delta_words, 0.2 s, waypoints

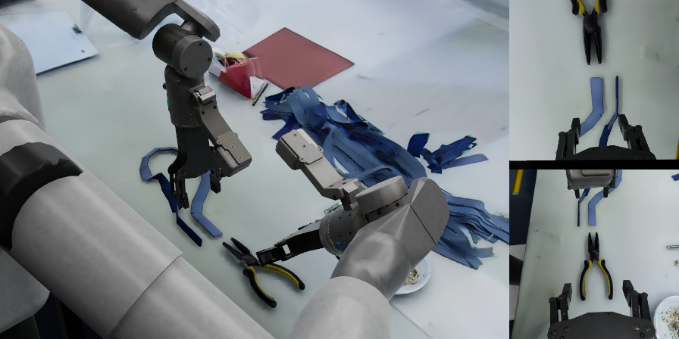R 42 763 780, -44 71 55, 78 0 62, 71. L -89 811 945, 6 100 -8, -79 0 -62, 55. Camera 871, 0 63 78, 100 0 0

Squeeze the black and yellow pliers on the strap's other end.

R right 2 up 2 near 1 cw 1 open 1 L left 6 up 13 away 8 tipleft 1 open 1
